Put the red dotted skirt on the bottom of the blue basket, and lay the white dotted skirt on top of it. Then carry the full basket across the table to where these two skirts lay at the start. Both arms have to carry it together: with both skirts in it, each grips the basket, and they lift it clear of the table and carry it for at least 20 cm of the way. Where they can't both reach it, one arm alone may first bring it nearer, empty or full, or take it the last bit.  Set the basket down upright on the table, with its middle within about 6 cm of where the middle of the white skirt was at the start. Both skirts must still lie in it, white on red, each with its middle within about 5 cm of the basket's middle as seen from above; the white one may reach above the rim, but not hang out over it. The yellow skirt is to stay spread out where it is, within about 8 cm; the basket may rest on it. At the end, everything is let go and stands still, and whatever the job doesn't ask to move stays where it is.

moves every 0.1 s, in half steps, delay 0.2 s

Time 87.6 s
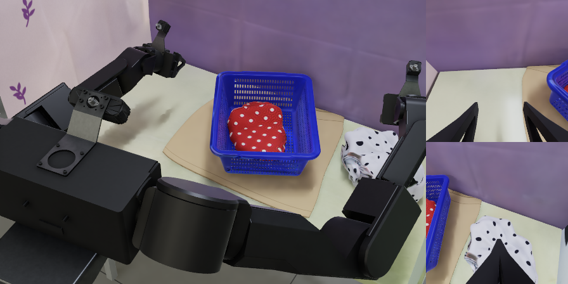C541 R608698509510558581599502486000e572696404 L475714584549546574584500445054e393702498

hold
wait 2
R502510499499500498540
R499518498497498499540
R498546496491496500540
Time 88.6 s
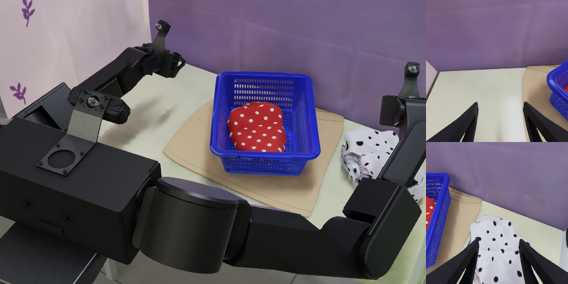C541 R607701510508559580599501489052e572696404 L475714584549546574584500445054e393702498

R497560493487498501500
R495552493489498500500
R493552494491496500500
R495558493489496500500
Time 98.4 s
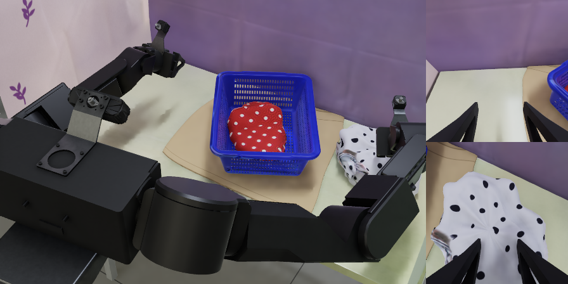C541 R609728510503577564600499496045e572692411 L475714584549546574584500445054e393702498

R475536513494496502500
R474534516
R476528515
R475522513496496502460
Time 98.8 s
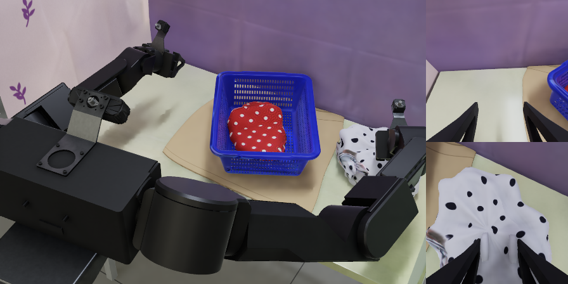C541 R609731510503577563600499496045e571692411 L475714584549546574584500445055e393702498

R475520513496496502460
R472520512496496502468
R472522512496496502488
R473520514498496501491
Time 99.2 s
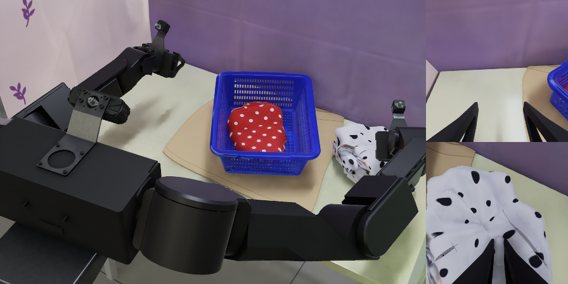C541 R609732510503577563600499496011e571691412 L475714584549546574584500445055e393702498

R476518510496496502491
R483516505496496500491
R490512502
R496510500
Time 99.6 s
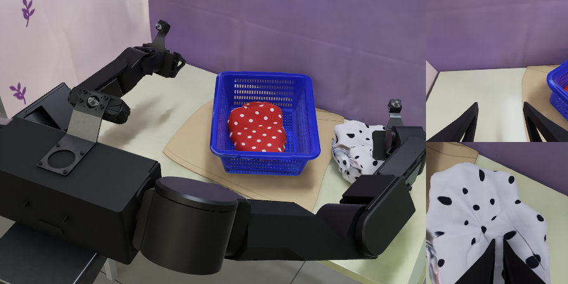C541 R607732511502577563600500497009e571692413 L475714584549546574584500445055e393702498

R497508499
R497508499
R499508498
R499508498
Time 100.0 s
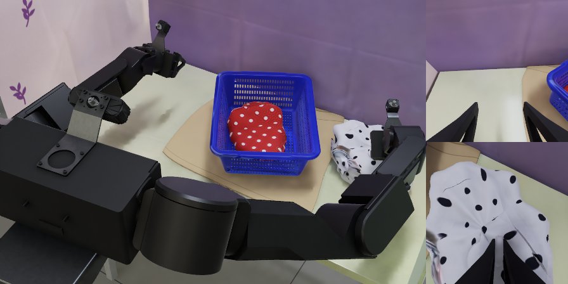C541 R606733512502577563600499498009e570692413 L475714584549546574584500445055e393702498

R499506498
R499506498
R499506498
R501506497
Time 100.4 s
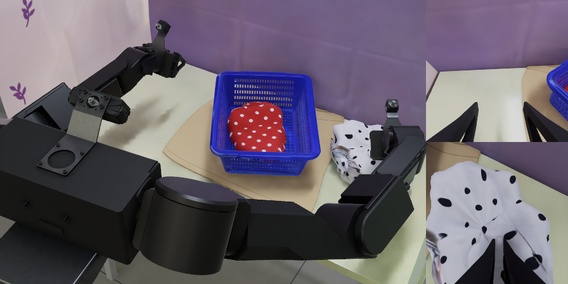C541 R606733512502578563600499498009e570692413 L475714584549546574584500445055e393702498

R501506497
R501506497
R501506497
R501506497
R501506497
R501500497
R501494497501500502491
R501478497503500501491
R502464499504500500491
R503448501511502500491
R507436501513502499491
R512420503516500497491
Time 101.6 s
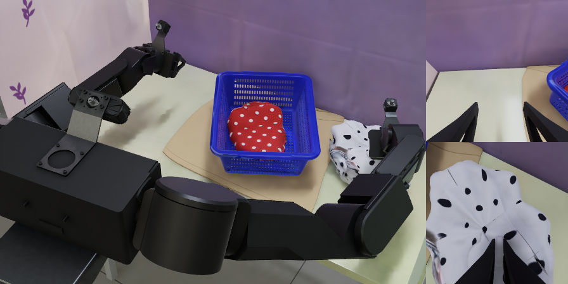C541 R605733512501579562600500498009e570692413 L475714584549546574584500445055e393702498

R518404505520502496491
R520392502522504495491
R522386495524504494491
R528382488525504493491
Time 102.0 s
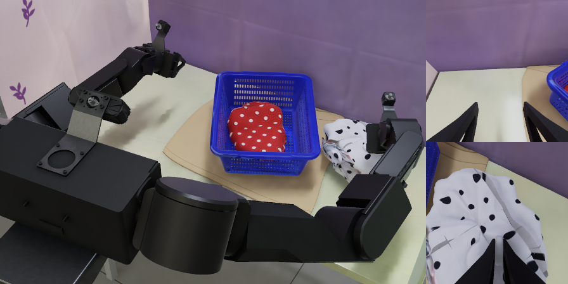C541 R602727513499577564600502499009e570694412 L475714584549546574584500445055e393702498

R530380483528506494491
R530376483530506494491
R525378483529506492491
R525376483527506493491
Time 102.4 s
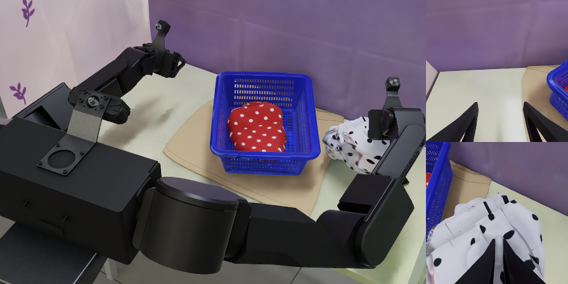C541 R601714513500569572600502498009e570695409 L475714584549546574584500445055e393702498

R521374482527504493491
R523374482529506492491
R523374477529506492491
R520372476530506494491
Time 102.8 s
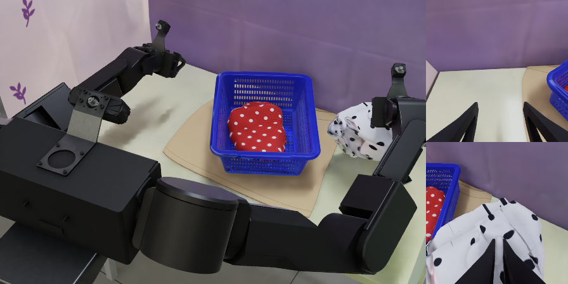C541 R601701513501561579600502497009e571695407 L475714584549546574584500445055e393702498

R522374475527506493491
R520374476527506493491
R521374473527506493491
R520392476523504492491
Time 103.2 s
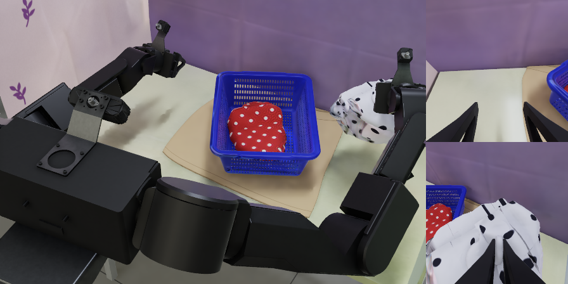C541 R601689512503552586600502495009e571696406 L475714584549546574584500445055e393702498

R521414478518504492491
R521434478515504494491
R523438477513504494491
R523440477512504493491
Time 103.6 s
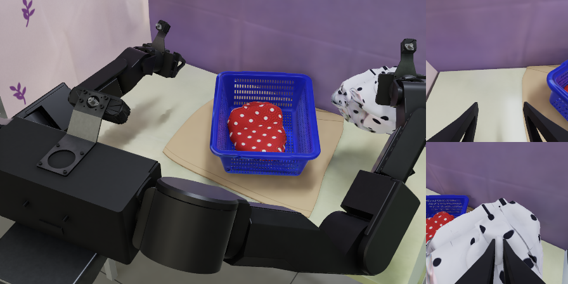C541 R601682512504546589600502495009e571695406 L475714584549546574584500445055e393702498

R521442478510504493491
R519452483508504494491
R506468493507502497491
R501486497
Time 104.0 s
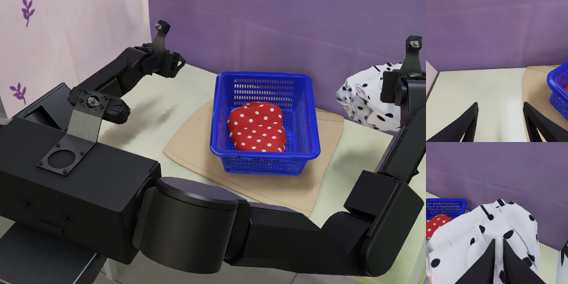C541 R603677510506544590600500493009e572694404 L475714584549546574584500445055e393702498

hold
hold
hold
hold
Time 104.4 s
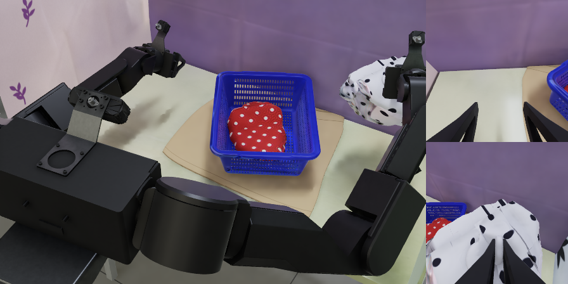C541 R603674509507541591600499493009e573694404 L475714584549546574584500445055e393702498

hold
hold
hold
hold
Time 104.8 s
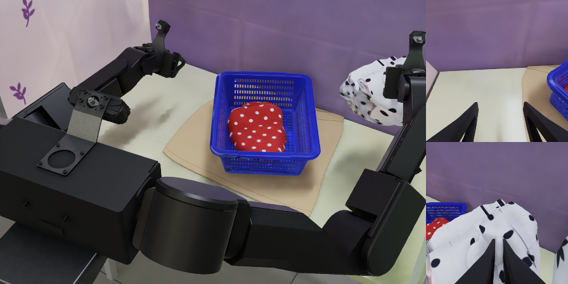C541 R604674509507541591600499492009e573694404 L475714584549546574584500445055e393702498

hold
hold
hold
hold
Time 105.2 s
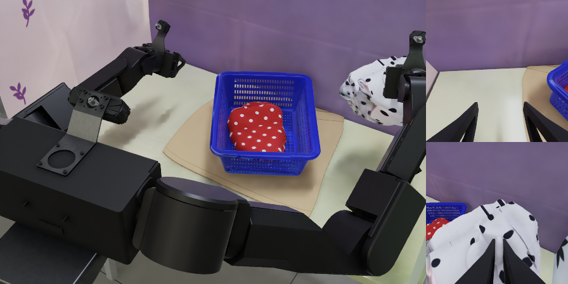C541 R604674509507541591600499492009e573694404 L475714584549546574584500445055e393702498

hold
hold
hold
hold
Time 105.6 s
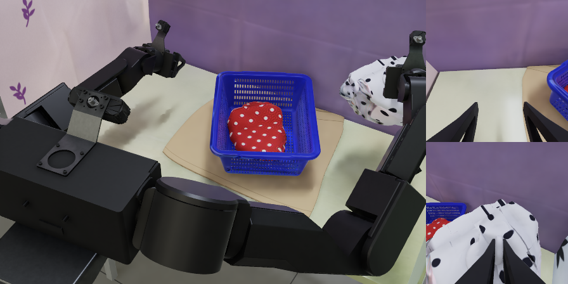C541 R604674509507541591600499492009e573694404 L475714584549546574584500445055e393702498

hold
hold
hold
hold
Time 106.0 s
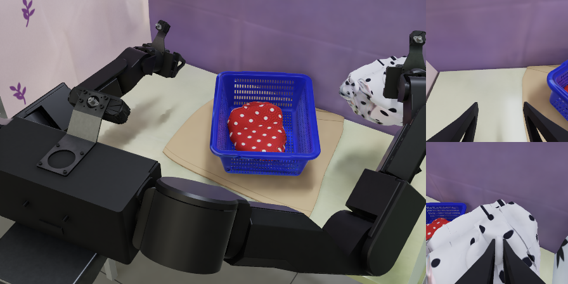C541 R604674509507541591600499492009e573694404 L475714584549546574584500445055e393702498

hold
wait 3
R488500507
R477500512499502503491
R448500527499506503491
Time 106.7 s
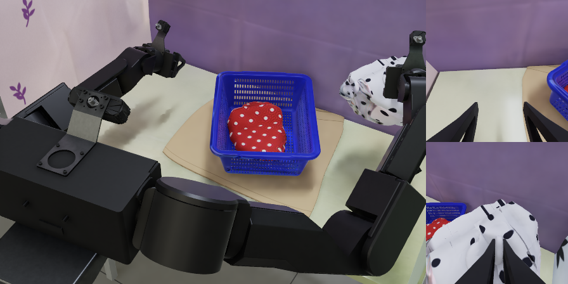C541 R604674509507541591600499492009e573694404 L475714584549546574584500445055e393702498

R423502540501506502491
R411506545503498501491
R412504544503498501491
R418504542499504503491
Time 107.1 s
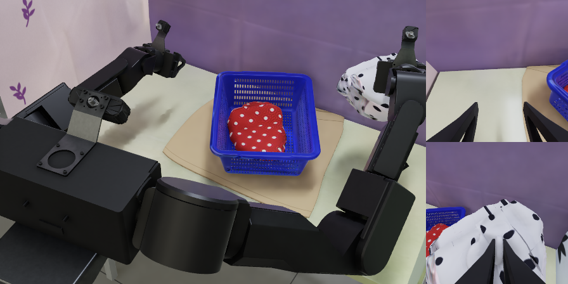C541 R598672511513541590599502485009e570697407 L475714584549546574584500445055e393702498

R409506546499502503491
R400506550501500502491
R405506548501502502491
R409504546501500502491
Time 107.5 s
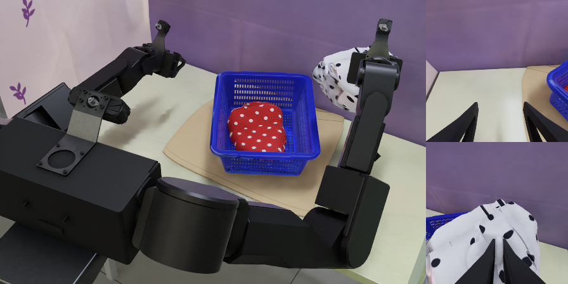C541 R589671516518540590598504479009e565701413 L475714584549546574584500445055e393702498

R404504546501500502491
R406504545499504503491
R404502546499500503491
R401498547501500502491
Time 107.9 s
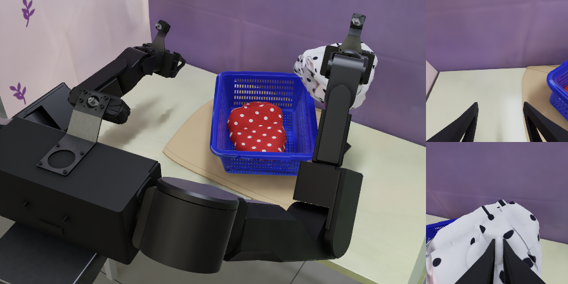C541 R576672523524541588596506471009e557705422 L475714584549546574584500445055e393702498

R406492545503504501491
R404486546503500503491
R402486547503500501491
R406486545503504501491
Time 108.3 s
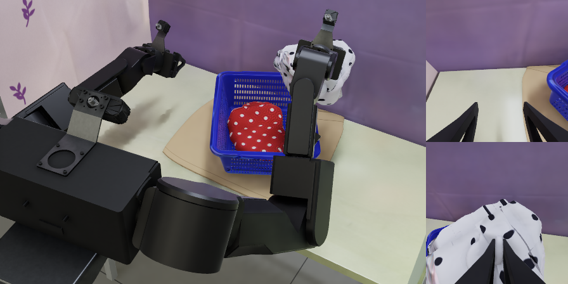C541 R565673528529542586593507465009e550707430 L475714584549546574584500445055e393702498

R403490544501502502491
R404502546499500503491
R411514547497504503491
R417520545495504504491
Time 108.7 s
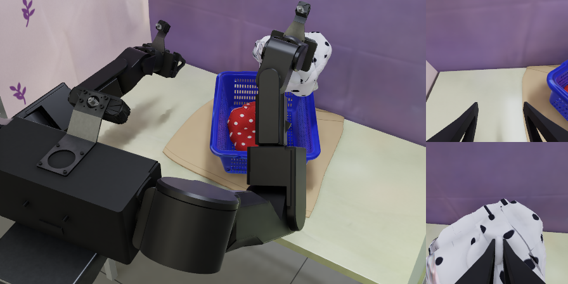C541 R551671534533540585591510460009e541707439 L475714584549546574584500445055e393702498

R430540539491498504491
R454558529489500505491
R470568522489502505491
R467582521485500506491e487512499
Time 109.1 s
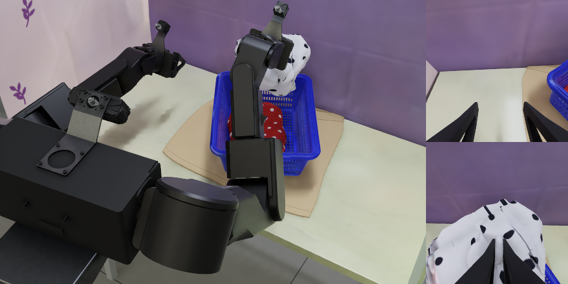C541 R540676540536544583589512455009e531708445 L475714584549546574584500445055e393702498

R469588520483500505491e490510498
R475580517484498503491
R486578502486500504491
R483580490486500504491
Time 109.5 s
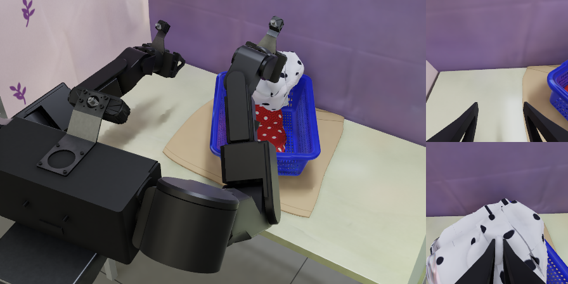C541 R538690543536551578587513452009e529710444 L475714584549546574584500445055e393702498

R483564490488498503491
R482550477490496502491
R484546463491496504491e513522468
R488546451493496503491e517528458
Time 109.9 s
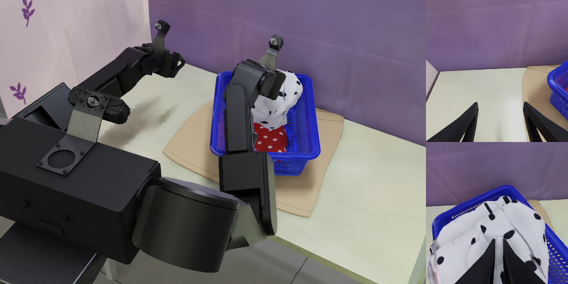C541 R538702541535558574586512450009e528715440 L475714584549546574584500445055e393702498

R489554450489496500491
R486550478492496501491 L505500491497498499500
R484548503492496501491 L510500483495496498500
R487548521490496502491 L523496462489492494500
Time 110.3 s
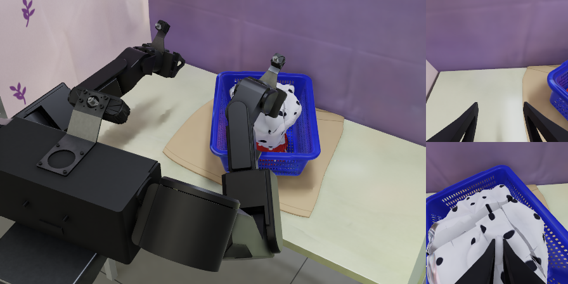C541 R537711532532563571586513450009e530719433 L474714584548546575584500446055e393702498

R487552530488496503491 L540498441483490492500
R486534523492498501540 L557500425483492490500
R481512517496498502540 L558496423484490489500
R477490518502494499538 L551494426484488489500
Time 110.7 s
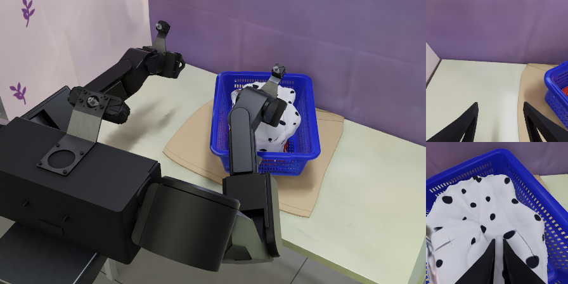C541 R539719533531567568586511450013e530720432 L476714578542552574589493454055e396704497

R479478522504490498517 L552496423482490488500
R488456533509484496505 L551498426483492490500
R501440539514482492500 L549498431483492492500
R513450529510490493500 L539500448489494494500
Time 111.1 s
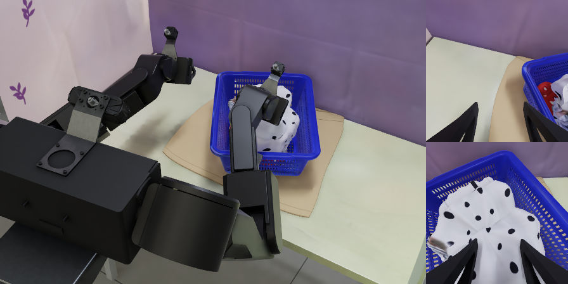C541 R538718535530566569587511452053e530719433 L482713567537558572592483466055e403708494

R544472511500486496500 L538500447489494494500
R561488504492474497500 L535502439484490494500
R569494499491486493500 L537500449489496494500
R572504491487490495500 L540498450491496493500e542512482
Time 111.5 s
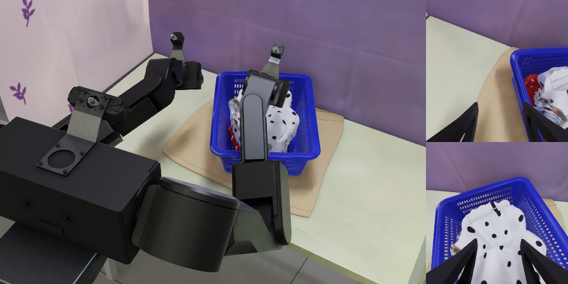C541 R537708541520559578594513467053e534715435 L487713558534564569594476476055e411710492

R554522490480478500500 L532500447486490493500e545508483
R558526488482486499500 L538504447486494493500
R576522485483492496500 L534502453489494496500
R555522487482484499500 L529504455489492494500
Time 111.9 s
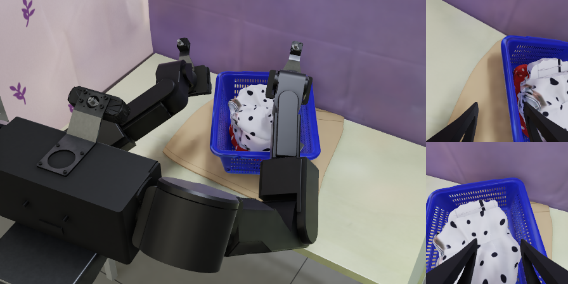C541 R550707540508564576598508482053e547708432 L494713547531570564594470486055e420711490

R560524487482486499500 L532504453489494494500
R546518491488496498500 L524502470494498496500e515488504
R528528494491500500500 L515510485e504494505
R510536498492496501500 L507512495501500502500
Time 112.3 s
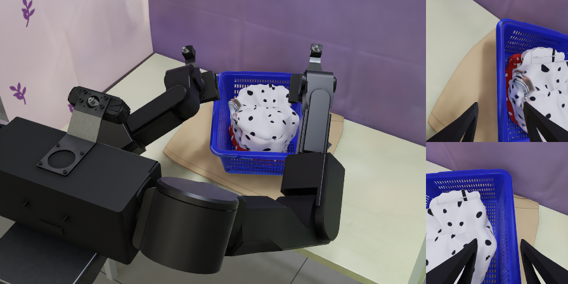C541 R561709537502570571599506492053e554703429 L498714539530574560594466495055e425711488

R512540497490496502500 L502516495
R517536495491498500500 L500518496
R514530496493498499500 L499524494496498500500
R510526498496498500500 L500526491
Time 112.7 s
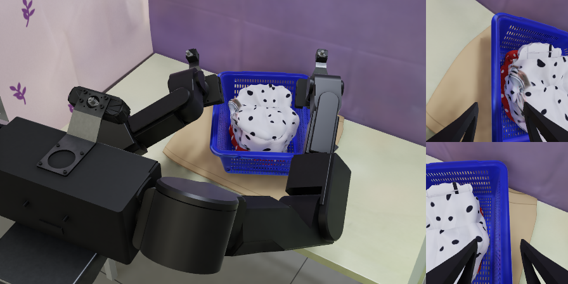C541 R564713536500573569600506494053e556702428 L500715538531573561594465494055e426710489

R508526499494498501500 L503524492
R510528498493498499500 L505522491
R510526498493498499500 L506524489
R506518498493498499500 L505518491
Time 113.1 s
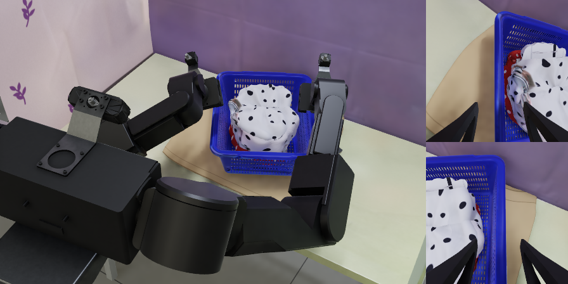C541 R565716536499573568600506495053e557701427 L499717538530573561594465495055e426712488

R500514500 L506514493
R498512501 L504510494
R498512501 L504510494
R498514501 L504510494
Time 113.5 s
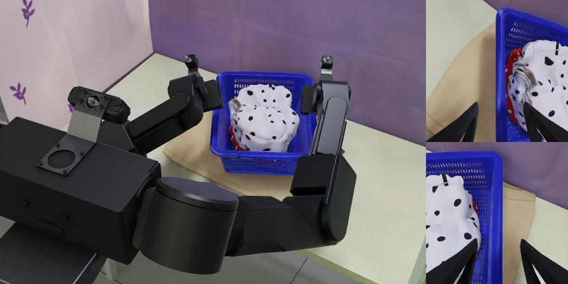C541 R567717535498574567600506496053e557701427 L499718537530573561594465496055e426713487

R498514501 L504510494
R498510501 L504510494
R498504501 L503508497
hold
hold
